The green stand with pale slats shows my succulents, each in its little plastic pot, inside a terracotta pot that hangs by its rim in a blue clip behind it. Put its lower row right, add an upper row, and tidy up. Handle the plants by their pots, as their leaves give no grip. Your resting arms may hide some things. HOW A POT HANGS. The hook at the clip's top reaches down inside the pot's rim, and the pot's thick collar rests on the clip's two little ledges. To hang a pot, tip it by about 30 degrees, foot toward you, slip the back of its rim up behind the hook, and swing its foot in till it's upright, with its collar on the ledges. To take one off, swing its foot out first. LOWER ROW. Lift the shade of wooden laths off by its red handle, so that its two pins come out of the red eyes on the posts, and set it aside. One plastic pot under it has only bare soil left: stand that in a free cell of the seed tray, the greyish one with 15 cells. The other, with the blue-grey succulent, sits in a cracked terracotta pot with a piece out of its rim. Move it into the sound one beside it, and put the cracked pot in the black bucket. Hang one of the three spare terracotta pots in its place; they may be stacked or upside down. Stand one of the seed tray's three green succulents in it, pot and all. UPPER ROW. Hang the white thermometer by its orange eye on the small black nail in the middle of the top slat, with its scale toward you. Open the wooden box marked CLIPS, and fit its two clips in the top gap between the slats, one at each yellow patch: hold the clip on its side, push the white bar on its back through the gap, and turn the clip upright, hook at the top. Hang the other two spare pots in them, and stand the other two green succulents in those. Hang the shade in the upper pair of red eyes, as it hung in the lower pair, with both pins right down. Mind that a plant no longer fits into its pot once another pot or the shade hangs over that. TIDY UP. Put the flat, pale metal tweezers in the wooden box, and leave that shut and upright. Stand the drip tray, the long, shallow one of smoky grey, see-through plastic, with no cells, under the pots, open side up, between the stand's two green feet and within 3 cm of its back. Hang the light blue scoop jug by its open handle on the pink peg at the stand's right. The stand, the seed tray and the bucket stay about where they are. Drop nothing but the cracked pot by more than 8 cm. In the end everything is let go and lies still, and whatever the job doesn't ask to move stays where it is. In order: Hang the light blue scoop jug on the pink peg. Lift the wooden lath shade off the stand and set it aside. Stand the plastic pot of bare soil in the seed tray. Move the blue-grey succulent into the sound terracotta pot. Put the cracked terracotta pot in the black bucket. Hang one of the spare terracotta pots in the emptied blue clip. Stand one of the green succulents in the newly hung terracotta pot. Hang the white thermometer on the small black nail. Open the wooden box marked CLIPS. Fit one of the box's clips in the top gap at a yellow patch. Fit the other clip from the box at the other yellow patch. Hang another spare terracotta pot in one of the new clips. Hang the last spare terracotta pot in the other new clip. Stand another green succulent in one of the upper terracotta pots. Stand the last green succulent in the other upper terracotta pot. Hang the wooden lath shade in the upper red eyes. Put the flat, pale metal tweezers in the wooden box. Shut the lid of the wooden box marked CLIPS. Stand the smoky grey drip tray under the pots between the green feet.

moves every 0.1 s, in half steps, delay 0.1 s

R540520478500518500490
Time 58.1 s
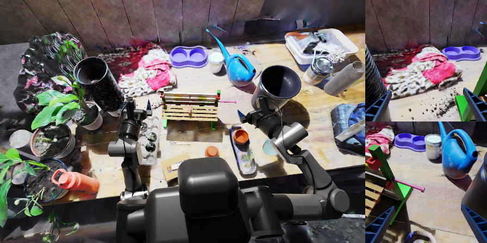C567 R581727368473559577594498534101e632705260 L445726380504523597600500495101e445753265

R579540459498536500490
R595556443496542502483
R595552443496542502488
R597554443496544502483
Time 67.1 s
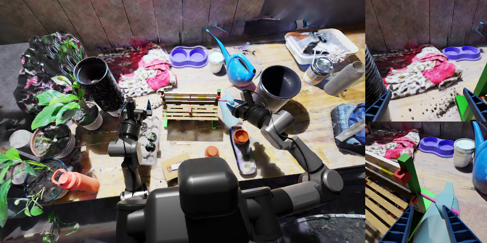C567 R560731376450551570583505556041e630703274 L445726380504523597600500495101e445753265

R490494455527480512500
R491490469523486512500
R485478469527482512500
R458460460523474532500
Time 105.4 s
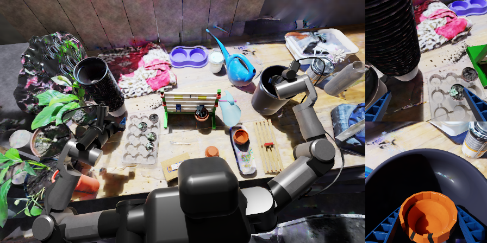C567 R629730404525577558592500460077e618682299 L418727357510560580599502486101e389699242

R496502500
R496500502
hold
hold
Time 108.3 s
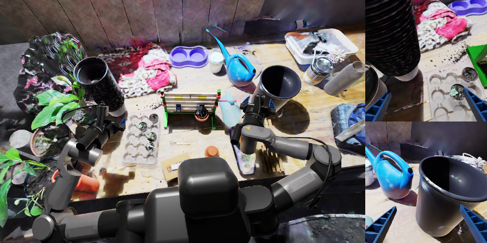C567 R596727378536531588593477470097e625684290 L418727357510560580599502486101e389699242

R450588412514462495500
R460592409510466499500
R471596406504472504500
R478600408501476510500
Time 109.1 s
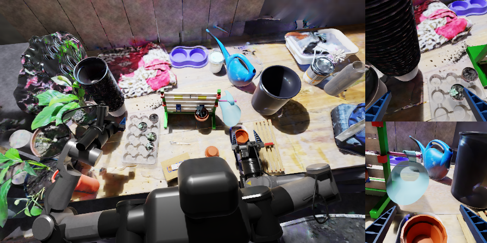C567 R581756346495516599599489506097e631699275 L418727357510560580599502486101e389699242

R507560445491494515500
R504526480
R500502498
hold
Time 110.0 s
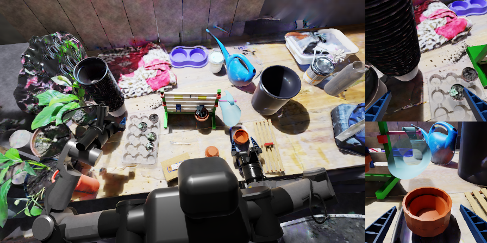C567 R581769342490520597599500511097e630705273 L418727357510560580599502486101e389699242

R497502530
R498500518502500502460
R497500508502500502460
R498500502500500500460
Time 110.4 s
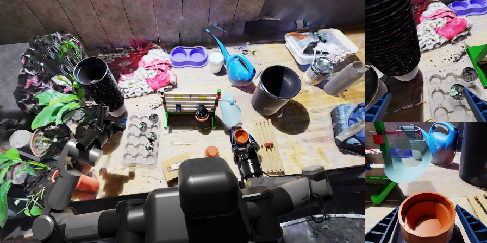C567 R581770347490520597599500511081e629705275 L418727357510560580599502486101e389699242

R500500500500500500460
R500500500500500500460
R500500500500500500460
hold
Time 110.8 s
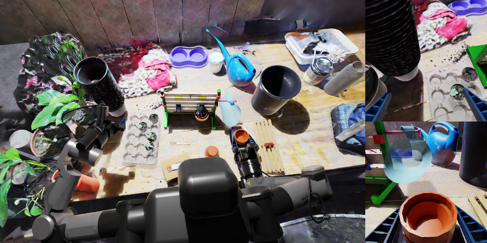C567 R581770347490520597599500511077e629705275 L418727357510560580599502486101e389699242

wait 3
R500472500
R500444500
R502428504
R500430502
R500456502
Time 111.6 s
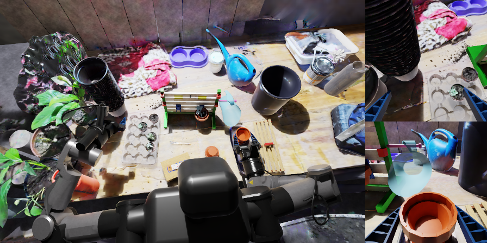C567 R581760347490520597599500511077e631698274 L418727357510560580599502486101e389699242

R500484502
hold
hold
R452502504505490493490
R402504507511480489490
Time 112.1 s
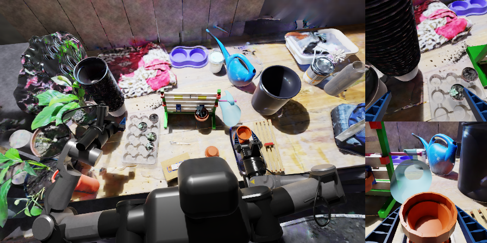C567 R581756347489520597599500511077e632694273 L418727357510560580599502486101e389699242

R372506508513478493490
R374508507511478491490
R374508507505476491490
R374508507501476492490e464558521
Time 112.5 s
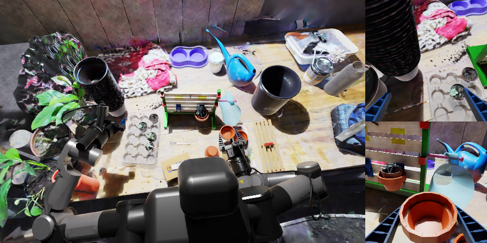C567 R556758348475514596596489527077e626710280 L418727357510560580599502486101e389699242

R374508507489476491490e466544527
R376508507477478492490
R373500512467478495490
R371496516461478495490
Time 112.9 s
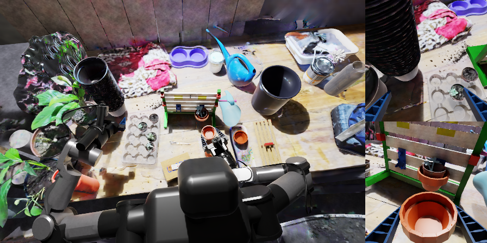C567 R531762350462529588589486543077e617717288 L418727357510560580599502486101e389699242

R374486531462494497490
R378482547462512497490
R387478564468536499490
R401476577474556500490e297528567
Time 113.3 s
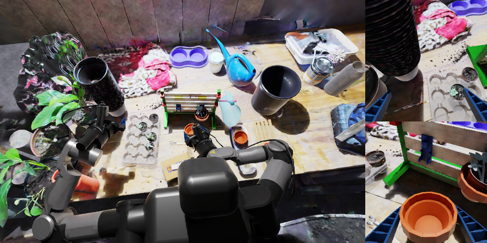C567 R511765354463554576588496547077e601717305 L418727357510560580599502486101e389699242

R414482574476566500490e287514539
R426486573480570500490
R458488544490542499490
R481492512498512500490
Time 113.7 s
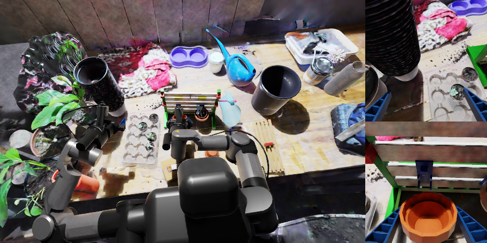C567 R495762371500568574600499501077e560719314 L418727357510560580599502486101e389699242

hold
hold
hold
R501498510
R502496520
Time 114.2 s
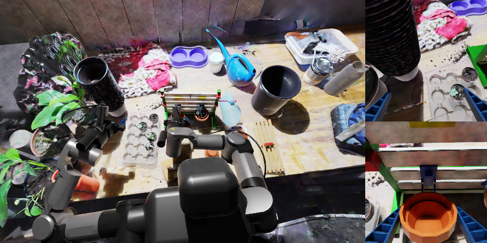C567 R494761372502568573600499498077e555718314 L418727357510560580599502486101e389699242

R502492526
R504492526e501474512
R504488520e501472514
R503484514
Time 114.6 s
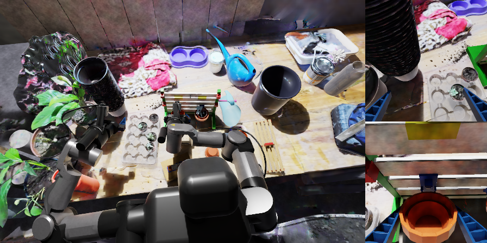C567 R494760376502568573600499498077e556716316 L418727357510560580599502486101e389699242

R501486508506502499490
R503490506510502499490
R500492502514500499490
R498494498518498498490e502494504
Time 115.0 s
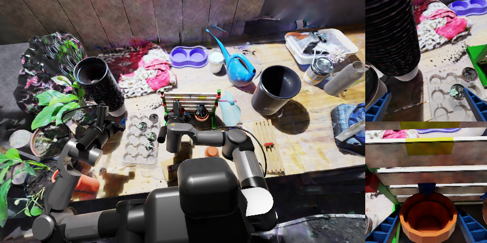C567 R494757378503564577600499497077e555714316 L418727357510560580599502486101e389699242

R500502498522500498490e502498502
R502502502526500498490
R502506498526498498490
R502508498526498498490
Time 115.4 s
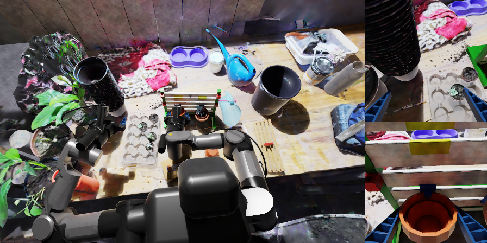C567 R494757378503553585600500496077e555714316 L418727357510560580599502486101e389699242

R502510498526500498490
R500512496528500497490
R500512496528500497490
R502514496526500498490
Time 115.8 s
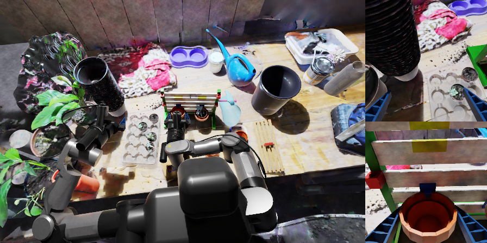C567 R494758378503532595600500497077e554719314 L418727357510560580599502486101e389699242

R502514496520500498490
R502514496514500499490
R500508498508500499490
R500506498
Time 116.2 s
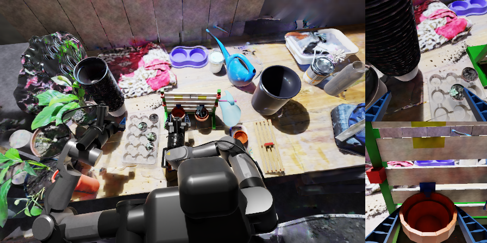C567 R494760378503520598600500497077e552723311 L418727357510560580599502486101e389699242

hold
hold
hold
R500502500498500498516 L526532474504512500494
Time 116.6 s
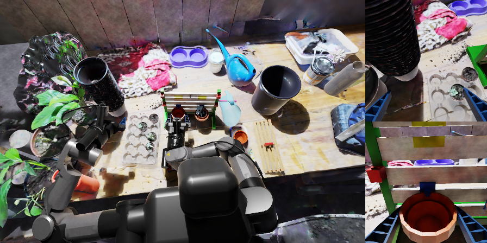C567 R494760378503519598600499497077e551723311 L418727357510560580599502486101e390700241

R500502500498500498516 L553562447506524497494
R499496470500500500514 L564586432501528494491
R497488440 L562580434504528496494
R493488424 L562582432504526496490
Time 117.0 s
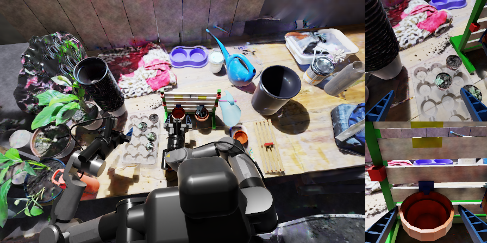C567 R495759374504519598600499496092e551724310 L428739347525556579595502469092e393709231

R493488424e506538473 L564584430503526494493
R496494456e510540473 L564584432503528494490
R503508484 L564582432501528494494e524508452
L562582432501526494491e524510460
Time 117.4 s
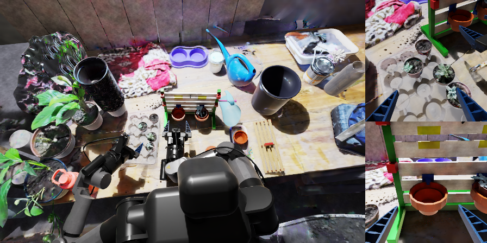C567 R494758363503519598600499497092e552729306 L442754334542552574586502450080e399716219

L562584432501526494494
Re507516487 L536552459500514496500
Re507516489 L511518487
R504506498
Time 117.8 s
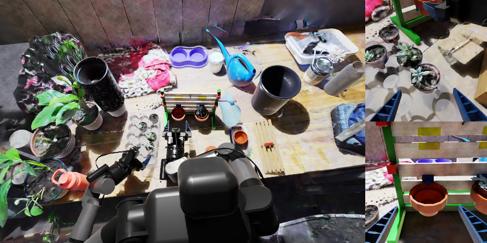C567 R494757363503519598600499497092e552730305 L451767324554550568578500438073e403718213

hold
hold
hold
hold
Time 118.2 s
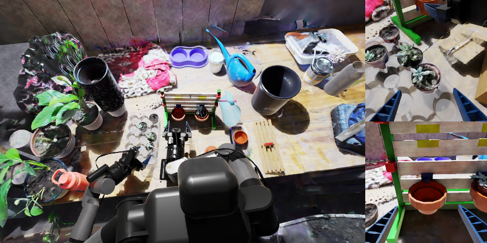C567 R494758363503519598600499497092e553731305 L451767324554550568578500438073e403718213

hold
hold
hold
L512510517
L525520534500498498500
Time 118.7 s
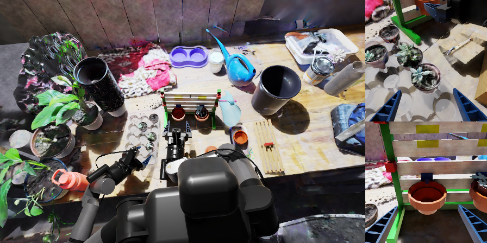C567 R494758363504519598600499497092e553731305 L451767324553550568579500438073e403719214

L525520534
L520514524
L514514521
L514514521
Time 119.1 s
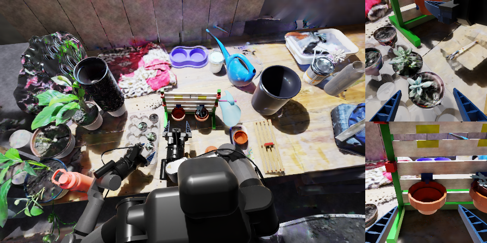C567 R494758363504519598600499497092e553731305 L455771329553550568579500439073e403723219

L509508513500500500460
L503502506500500500460
L500500500500500500460
L500500500500500500460
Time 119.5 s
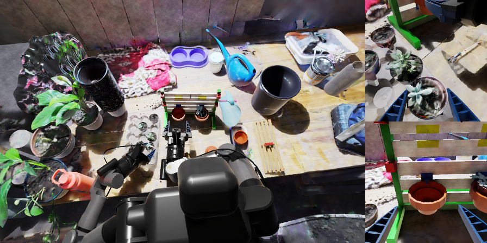C567 R494758363504519598600499497092e553731305 L457772332553550568579500439054e404726222

L500500500500500500460
L500500500500500500460
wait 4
R544488496475486494500 L498484500
R588478492451474490500 L498468500
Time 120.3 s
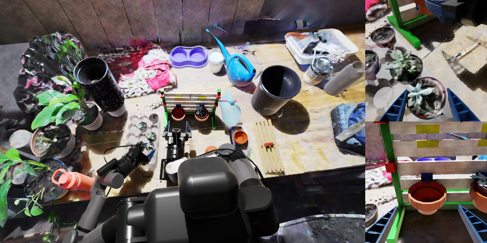C567 R495758362502523597600498499092e557730305 L457772332553550568579500439054e404725222

R618464497443470491500e683450528 L498442500
R614458496445470491500e675434506 L500428500
R620462495445474491500 L529422513492502497490
R618458499447474491500 L560426525481504490490
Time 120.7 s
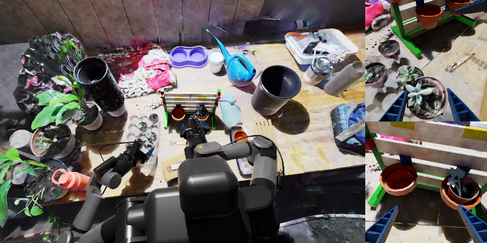C567 R515754359485561578597493524092e588719310 L458761332554551567579497439054e401722225

R621456501447472491500e633378466 L584424541479504488490
R625454501445472491500e609380460 L593432548477500488490
R585462506465486495500e562422472 L592442566489486495490
R539472513488498501500e525466488 L588450580500472502490e542528651
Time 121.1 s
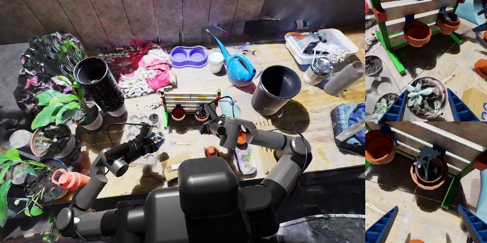C567 R536749357479586547590498544092e610701305 L473748340556557560580480444054e399722247

R507490505 L584464589513456511490e585550657
L577474597520446520490
L578482603524436522490e675550663
L582478609526432522490e702524650
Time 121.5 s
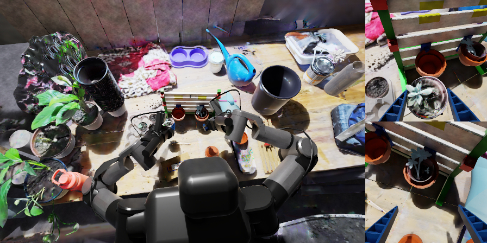C567 R538747358478587544589500545092e612697304 L484744356532557575594488469054e411730273

L560486565517458514490e637504590
L540488518507490507490e555496535
hold
hold
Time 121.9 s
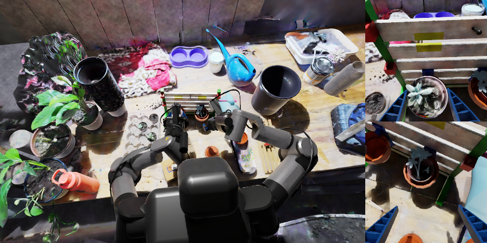C567 R538747358478587544589500545092e612697304 L494742369502550587600500497054e437733291

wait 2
L501508516
L503516532
L501524532
L502528524
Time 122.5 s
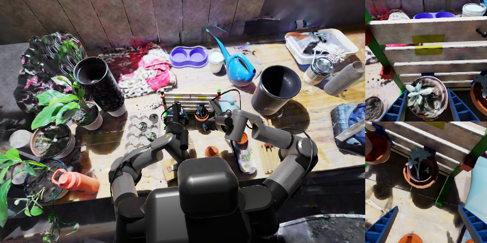C567 R539747358478587544589500545092e612697304 L494744373502550587600500497054e437733292

L501534514
L501540506
L498538502
L498534502
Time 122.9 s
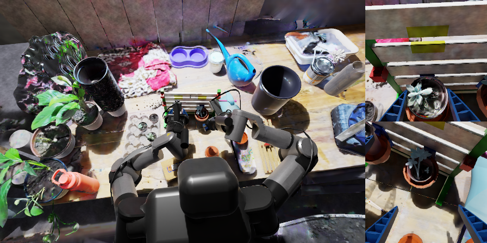C567 R539747358478587544589500545092e612697304 L495749377502549587600500497054e437735290

L498530500
L498528500
L500518500
L500508500
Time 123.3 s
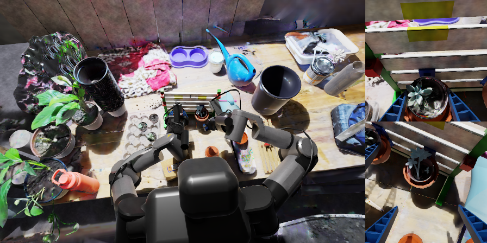C567 R539747358478587544589500545092e612697304 L495755377502550587600500497054e437736289

hold
hold
R499466468497488494500 L500502498502500498515
R496432436495476488500 L500502498500500498515
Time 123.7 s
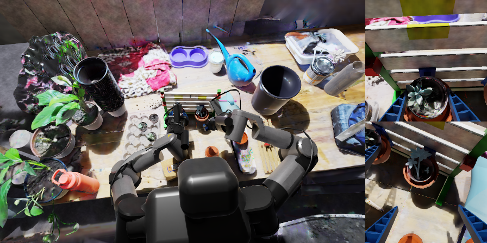C567 R539747358478587544589500545092e612697304 L495755377502550587600500497054e437736289

R492410428499470490500 L497488472500500500513
R492410428499468490500 L497470448
R487422423497462486500 L483460441494504501500
R479432420495458484500 L463458447486508501500
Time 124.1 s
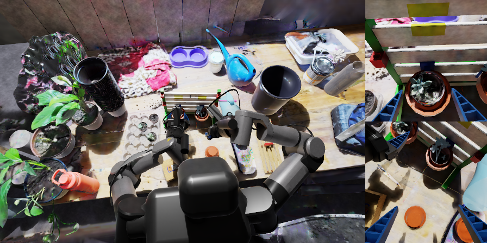C567 R538733343478591535579496561092e613688305 L494752372502549587600500498068e436737287

R459490425492450481500e462462528 L429450466476510502500
R444540437492442479500e449484537 L410450478466512505500
R443576443488444479500 L394454483466510505500
R439584449488450481500 L396468477468512503500
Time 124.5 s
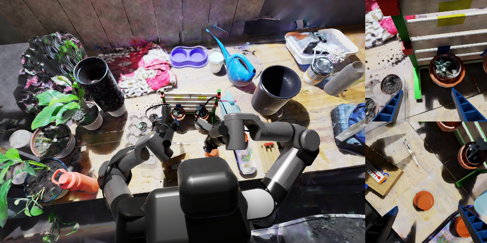C567 R530731327481596521547490588092e604682311 L480744362508568573599502488068e424728288

R435586450490452481500 L395500469470510503500e405432466
R431582446490452481500e405514541 L398522463474506502500e403434447
R427572442490454481484e397504533 L398542455474506506500
R427566444492454481484 L405548452476508504500
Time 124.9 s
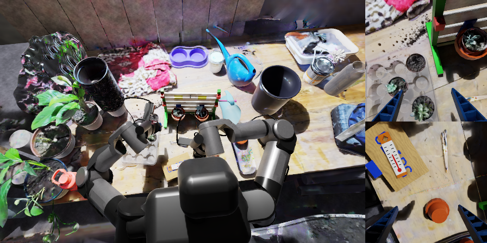C567 R517748317489599508514493599089e586688319 L460745355512582556598501479068e408717282

R422564441490454483460 L443530473486502501500
R422564441490456481466 L477510492e478474482
R455538464495474488479e422500501 Le486476495
R485514485500492496495e474488500 L496500500
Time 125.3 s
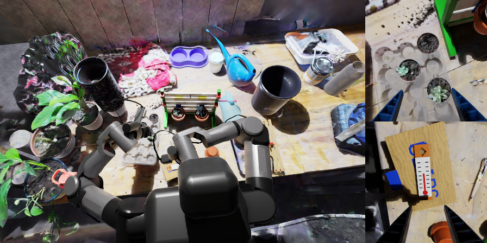C567 R503760306500600500484500599047e565691323 L451750350512586549597500477068e402714275

hold
hold
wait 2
R498524502
R498546504500498502500
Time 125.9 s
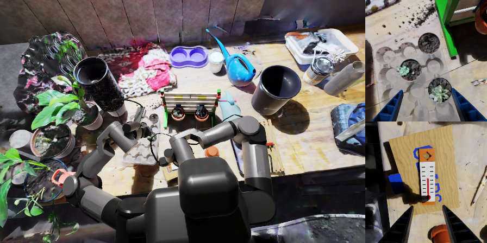C567 R502761306501600501482499598045e562690323 L451750350512586549597500477068e401712275

R502546500
R504534496
R500528496
R500530496
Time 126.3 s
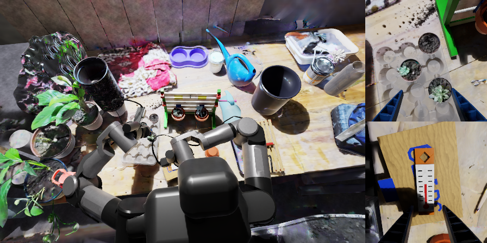C567 R502768307500600501481499598045e563694322 L451750350512586549597500477068e401712275

R500518498498500500460
R502508498498500498460
R500502498498500500470
R500502498500500500476
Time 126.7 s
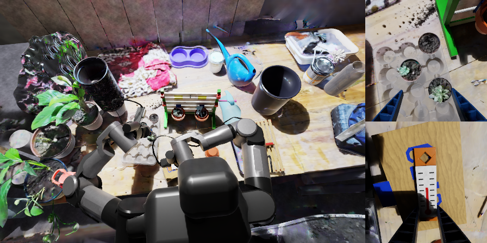C567 R502771306500600501481499598025e563696322 L451750350512586549597500477068e401712275

R500502498500498500476e498492500
R500502498500500500476
hold
hold
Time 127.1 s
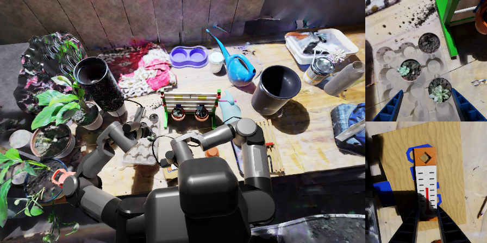C567 R501771306500600501481499598025e563695322 L451750350512586549597500477068e401712275

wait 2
R502468498
R502434498
R499426528511512513490
R501440552522524526490
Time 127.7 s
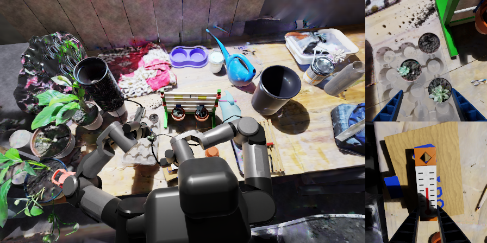C567 R502764306499600501483499599025e564691323 L451750350512586549597500477068e401712275

R506462570529534535490
R507478576534540541490
R513488577534544541490
R515490573534542541490
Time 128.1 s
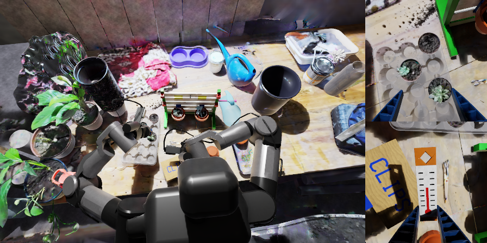C567 R502757319480595523508479597025e577688322 L451750350512586549597500477068e401712275

R515490573534542541490
R514492571532542541490
R517494573532542539490
R516496571532542539490
